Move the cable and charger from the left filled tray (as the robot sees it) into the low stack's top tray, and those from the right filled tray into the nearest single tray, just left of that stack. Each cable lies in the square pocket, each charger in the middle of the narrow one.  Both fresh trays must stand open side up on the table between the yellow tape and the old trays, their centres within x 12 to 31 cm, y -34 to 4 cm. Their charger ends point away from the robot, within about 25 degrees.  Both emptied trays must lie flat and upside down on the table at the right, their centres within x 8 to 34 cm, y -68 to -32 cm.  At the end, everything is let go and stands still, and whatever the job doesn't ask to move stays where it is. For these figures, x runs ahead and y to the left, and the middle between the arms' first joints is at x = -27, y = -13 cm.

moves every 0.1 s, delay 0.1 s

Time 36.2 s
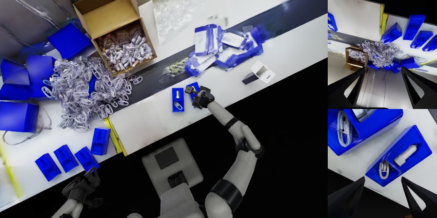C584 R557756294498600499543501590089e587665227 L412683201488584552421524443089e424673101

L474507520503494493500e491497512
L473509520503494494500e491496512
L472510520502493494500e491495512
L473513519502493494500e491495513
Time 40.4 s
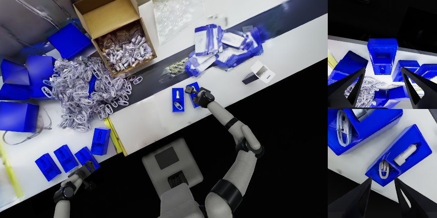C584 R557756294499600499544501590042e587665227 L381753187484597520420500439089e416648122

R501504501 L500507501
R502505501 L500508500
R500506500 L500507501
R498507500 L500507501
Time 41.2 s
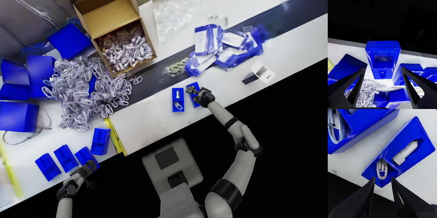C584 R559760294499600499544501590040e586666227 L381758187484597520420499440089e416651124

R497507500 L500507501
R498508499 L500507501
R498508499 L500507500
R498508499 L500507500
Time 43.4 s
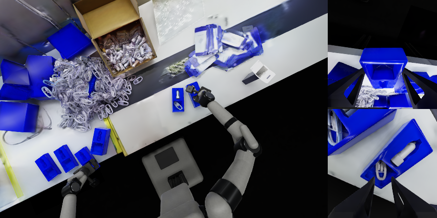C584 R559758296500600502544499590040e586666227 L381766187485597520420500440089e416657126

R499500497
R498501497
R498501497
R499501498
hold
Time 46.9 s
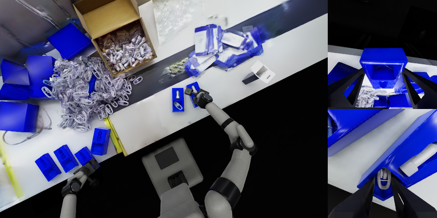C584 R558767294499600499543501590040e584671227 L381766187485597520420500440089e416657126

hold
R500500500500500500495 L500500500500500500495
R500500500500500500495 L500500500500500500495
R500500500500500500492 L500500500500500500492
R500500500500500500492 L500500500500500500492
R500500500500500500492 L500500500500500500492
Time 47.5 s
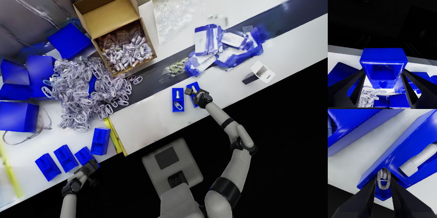C584 R558767294499600499543501590030e584671227 L381766187485597520420500440080e416657126

R500500500500500500492 L500500500500500500492
R500500500500500500495 L500500500500500500495
R500500500500500500495 L500500500500500500495
R500500499500500500506 L500500500500500500506
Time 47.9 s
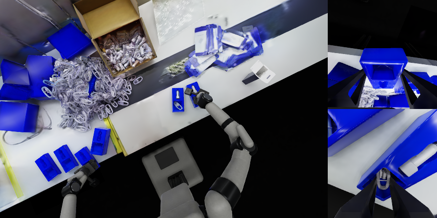C584 R558767294499600499543501590029e584671227 L381766187485597520420500440079e416657126

hold
hold
hold
L500490500
L500480500
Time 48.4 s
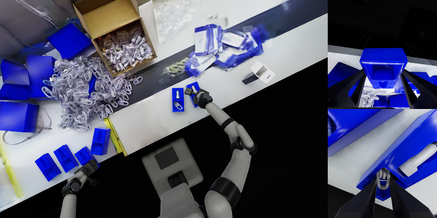C584 R558767294499600500543500590029e584671227 L382765187485597521420501440079e416655125

L499474499
L496472498
L499471497
L502470497
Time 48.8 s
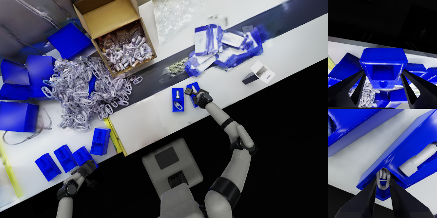C584 R558767294499600500543500590029e584671227 L382756188485597522420501440079e416649123

L515463506
L526459512499501501500
L533472516
L529487515499502502500
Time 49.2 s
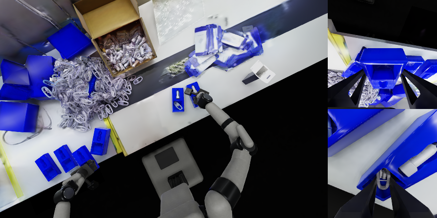C584 R558767294499600500542500591029e584671227 L392741194485596522419501441079e418642120

L531497513
L523500508
L522499511
L525498515500501501500
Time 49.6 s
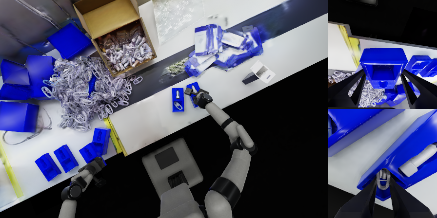C584 R558767294499600500542500591029e584671227 L401741197485597521419499442079e418641121

L535499519
L525500513
L523499512499501500500
L527499514499501501500
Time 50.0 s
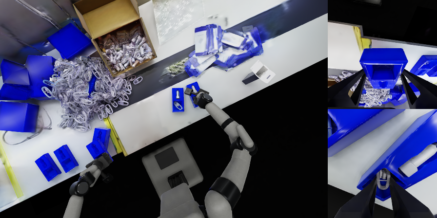C584 R558767294499600500542500591029e584671227 L412741203485597521418500443079e417643123

L535499518500502500500
L526500513
L522499512499501501500
L527499514499501501500
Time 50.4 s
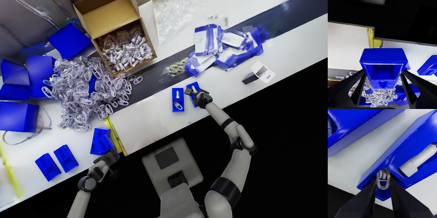C584 R558767294499600500542500591029e584671227 L420741208485597521417499444079e417645126

L537499518
L526500512
L523500511499502501500
L528500513
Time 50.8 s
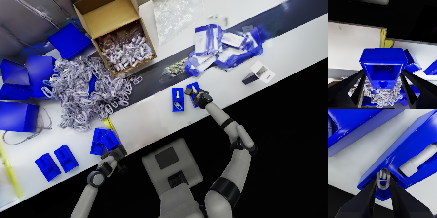C584 R558767294499600500542500591029e584671227 L431741214485597521416499445079e416649130

L537499517500502500500
L528499512
L524500511499502500500
L528501512
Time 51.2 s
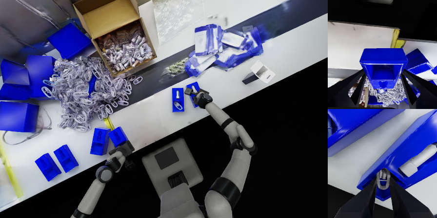C584 R558767294499600500542500591029e584671227 L441741220486596522415500447079e416653136

L536501516
L526501510
L525501510499502500500
L529501512
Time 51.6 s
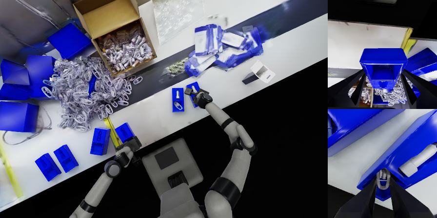C584 R558767294499600500542500591029e584671227 L452740226486596523414500449079e417658143

L537501515499502500500
L526502509
L524503509
L526503512498501501500
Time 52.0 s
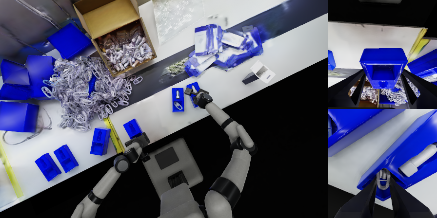C584 R558767294499600500542500591029e584671227 L462740232487596524413500450079e420664151

L536502515
L527501509
L524502508499502500500
L527503510
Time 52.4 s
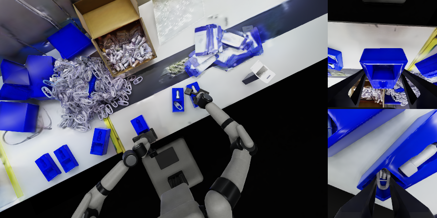C584 R558767294499600500542500591029e584671227 L474740238488596524412501452079e424669160

L535502514
L527500510499502501500
L523503510
L525507511499502502500
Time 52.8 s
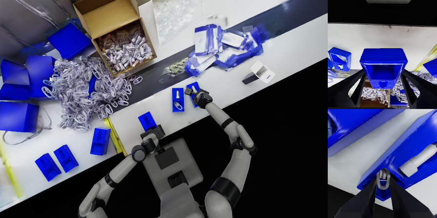C584 R558767294499600500542500591029e584671227 L484740242488597523412501453079e429673167

L533508514e522506527
L526504509e516499520
L518512508
L516521511500501500500
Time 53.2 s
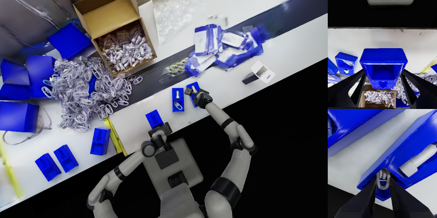C584 R558767294499600500542500591029e584671227 L494744246488597523411499454079e436676174

L520528512
L519520504
L513518501
L507520502
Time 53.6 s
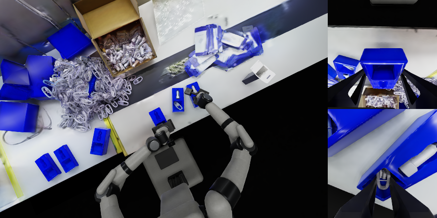C584 R558767294499600500542500591029e584671227 L499753250488597523411500454079e441681177

L506522502
L507519499
L505514500
L503511499
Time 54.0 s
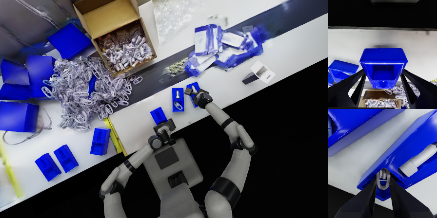C584 R558767294499600500542500591029e584671227 L500760251488597523411500454079e444684178

L502510498
L502509498
L502508499
L502507499
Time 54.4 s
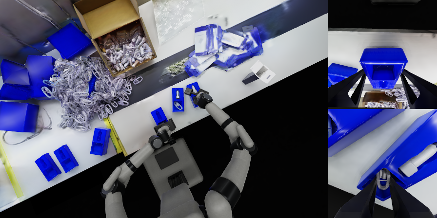C584 R558767294499600500542500591029e584671227 L500763251488597523411500454079e445685178

L502507498
L502507498
L502505498
L502503499
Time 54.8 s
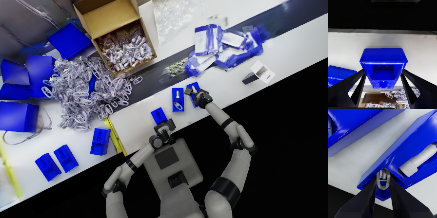C584 R558767294499600500542500591029e584671227 L500765251488597523411500454079e445686178

L502501499
L502501499
L501501499
hold
hold
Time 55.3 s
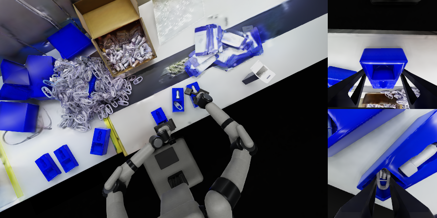C584 R558767294499600500542500591029e584671227 L500765251488597523411500454079e446686178

hold
hold
hold
R500491500 L500500500500501500514
R500481501 L500500500500501500511
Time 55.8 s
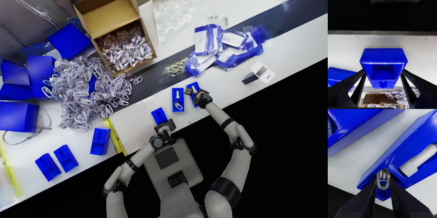C584 R558767294499600500542501591029e585670227 L501766251488597523411500455081e446686179

R501473502 L500490500500500501508
R502469504 L500480500
R492469497501492500500 L491472497500501501500
R484472489500484500500 L480469495500502501500
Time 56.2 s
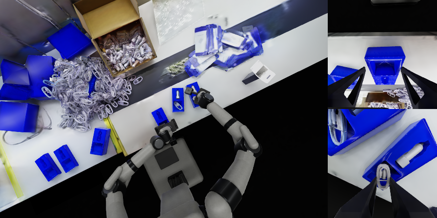C584 R557758292499600500539501592029e587665226 L504759250491597524409502458088e443684178

R480480487500482500500 L463480492500502503500
R483486491501485500500 L458488490500503502500
R488491494501488500500 L464494490500503501500
R487494491501487500500 L465496491500504501500
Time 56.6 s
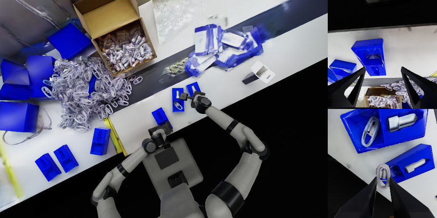C584 R548753286499600498515502599029e590659225 L489754246489596525407499464088e434676172

R485494491501486500500 L465496491501505500500
R485494492501487500500 L466497492501504500500
R486495493501487500500 L462497492501503501500
R485495491501486500500 L463496491502505501500
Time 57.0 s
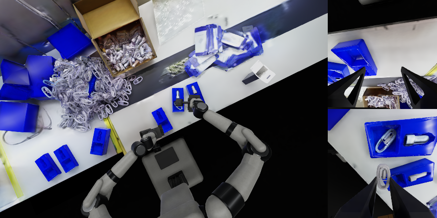C584 R542753281499600499496501600029e590658225 L477754241492596526404500471088e428671166

R486496491501488500500 L465496493502504501500
R485495491501487500500 L463497492501504502500
R484495491501486500500 L464496491502505501500
R485496492500487501500 L466495492502504501500
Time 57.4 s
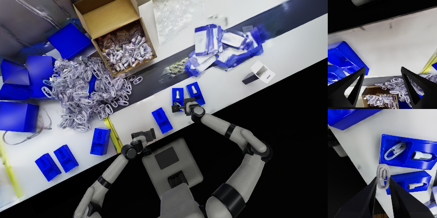C584 R537753276499600499480501598029e590657225 L466754238494596529403500477088e424666160

R484496492500487500500 L464495491501503501500
R483496490501486500500 L464494491501505501500
R483496490501487501500 L465494492502504501500
R481496490500486501500 L464493492502504501500
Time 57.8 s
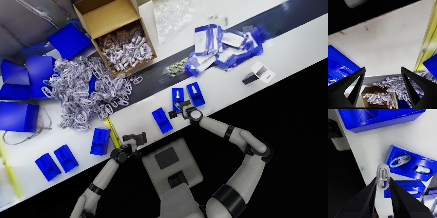C584 R532753272499600499463501593029e590656224 L454753234495595530401500484088e421661154

R482496490501485500500 L463494491501505501500
R481496490501487500500 L465493492501504501500
R480496490500487500500 L464493492502503501500
R481496490500485500500 L463492491502504501500
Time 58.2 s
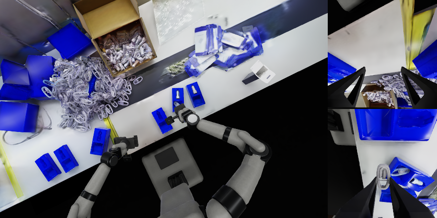C584 R526753267500600499447501585029e589656225 L443752231498595532400501492088e419657149

R482496491501486501500 L464493491501503501500
R482497490501487501500 L463491492501503501500
R481497489501486500500 L463490491501504501500
R481497489500486500500 L465491491501504501500
